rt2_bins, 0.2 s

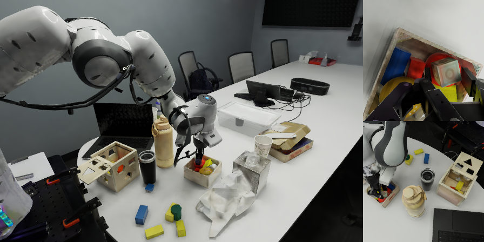R 691 -62 70, 13 23 -97, 75 61 24, 46. Camera 116 -632 675, 57 69 -45, 76 -65 -2

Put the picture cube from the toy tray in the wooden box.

0 128 128 127 128 128 128 239
